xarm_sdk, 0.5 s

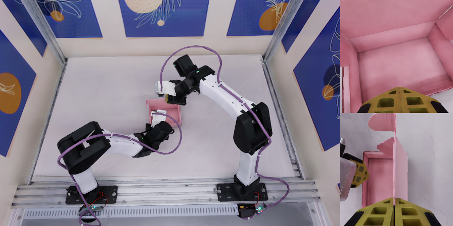R 354 -9 168, 13 55 -83, 98 5 19, 1. L 306 24 55, 83 -17 -53, -20 -98 0, 0. Camera -179 -11 955, 51 -1 -86, -2 -100 0
right.set_servo_cartesian([354.2, -8.8, 168.3, 166.8, -31.9, 100.1])
right.set_gripper_position(10)
left.set_servo_cartesian([305.6, 24.3, 54.6, 179.6, -58.0, -11.1])
left.set_gripper_position(0)

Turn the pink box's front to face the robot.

right.set_servo_cartesian([354.1, -8.8, 168.4, 166.8, -31.9, 100.0])
right.set_gripper_position(0)
left.set_servo_cartesian([307.3, 21.6, 63.8, 181.7, -60.4, -12.1])
